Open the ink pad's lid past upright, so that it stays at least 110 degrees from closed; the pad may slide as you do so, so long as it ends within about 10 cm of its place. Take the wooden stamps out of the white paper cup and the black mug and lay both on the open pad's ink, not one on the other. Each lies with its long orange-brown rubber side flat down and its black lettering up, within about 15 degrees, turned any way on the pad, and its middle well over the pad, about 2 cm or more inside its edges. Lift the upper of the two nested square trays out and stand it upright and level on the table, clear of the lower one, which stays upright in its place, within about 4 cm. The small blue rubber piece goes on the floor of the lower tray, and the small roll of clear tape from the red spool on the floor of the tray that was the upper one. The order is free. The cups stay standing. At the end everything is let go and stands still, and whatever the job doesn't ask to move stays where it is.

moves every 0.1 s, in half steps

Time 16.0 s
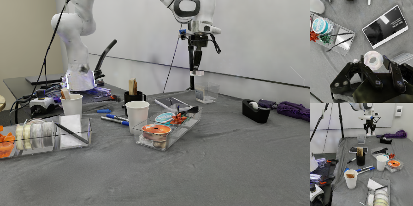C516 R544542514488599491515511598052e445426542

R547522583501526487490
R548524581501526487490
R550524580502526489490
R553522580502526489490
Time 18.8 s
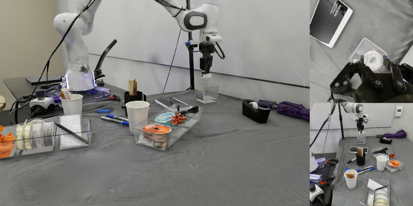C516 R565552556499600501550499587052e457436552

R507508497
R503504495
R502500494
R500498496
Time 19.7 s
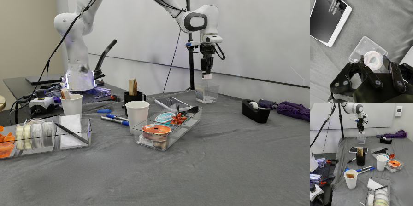C516 R566553556500600500551500586052e458436552

R502516497500504500490
R506530494500510500490
R509544494500510500490
R512554496500510500490
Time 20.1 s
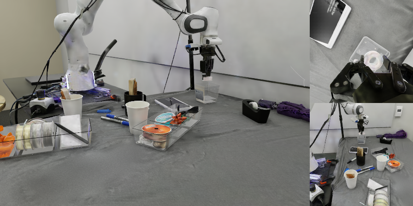C516 R566557555500600500554500584052e459438552

R511556498500506500490
R510556499
R509552501
R507550500
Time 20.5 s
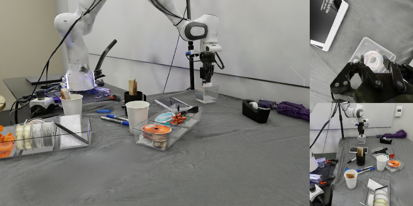C516 R567565555500600500555500583052e462442552

R507548500
R507550500
R507540500
R507530500
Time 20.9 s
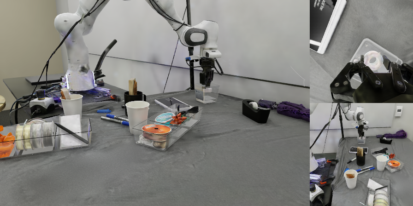C516 R567572555499600500555500583052e464446552

R507518500500502500514
R506510499500502500507
R506504499501502498507
R503504499
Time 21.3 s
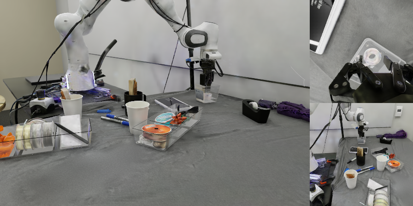C516 R567573554500600500556500583059e465447552

R502504501
R502504501
R492484502
R484464502
R482424502500496500500
R478386505500494500500
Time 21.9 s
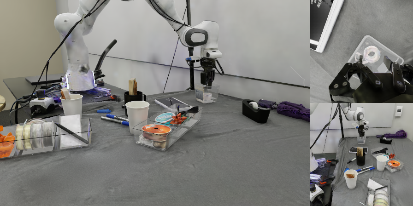C516 R569570554502600499556500583059e464445552

R471388512499476502500
R459404519497460505500
R453434522494448506500
R452460519494442506500
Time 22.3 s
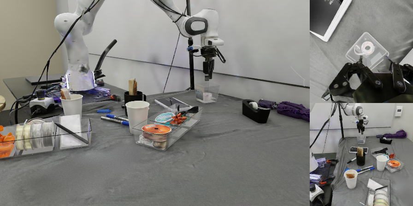C516 R569557557504600497541501591059e460439553

R453474517494440506500
R457478515494440506500
R460476514492440505500
R463474517492440505500
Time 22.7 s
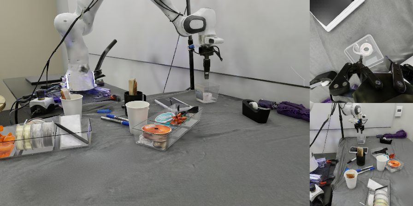C516 R567556559504600494514506599059e458437553

R465472518492438505500
R465470518492438505500
R464470515492438505500
R464470515492438505500
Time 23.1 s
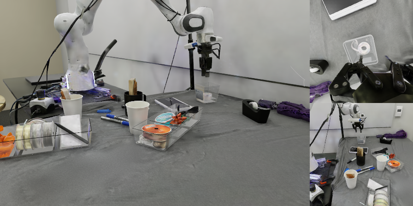C516 R566554562505599491486510598059e457435554

R464472515491438506500
R464472515490438505500
R467476510492456505500
R469480504495472504500
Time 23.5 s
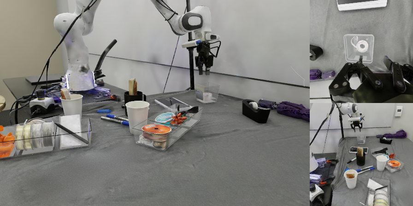C516 R565552565506599488462514591059e456434554

R472482499498484503500
R474484495499490502500
R474484495501492503500
R474484495501494503500
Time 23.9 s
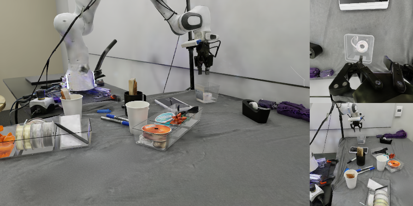C516 R564552565506599488458514590059e455433554

R478484498
R484488499
R490494501
R494498501
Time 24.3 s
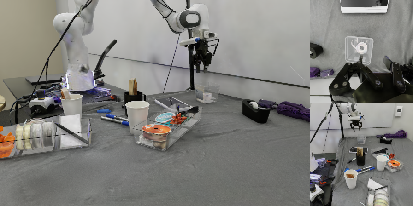C516 R562550564506599487457514589059e453431554

hold
R502504501
R503504502
R503502502
R503502502
R503502502
R503502502
R503502502
R503502502
R503502502
R503502502
R504502500
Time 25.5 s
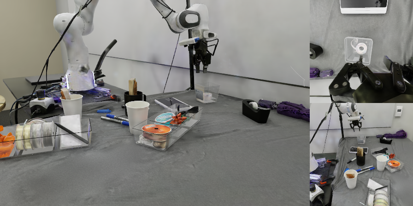C516 R561550564506599488457514589059e453431554

R504502500
R504502500
R504502500
R512522500500502500485
R517540499500504500485
R523556501500508500488
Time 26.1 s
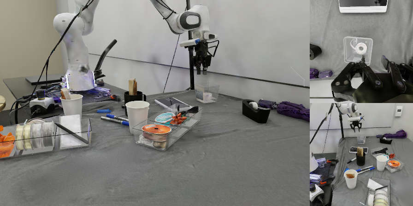C516 R562552565505599489457512590046e454432553

R529566500498510499500
R529568495497508498500
R526566493496506495500
R523550491494502494460
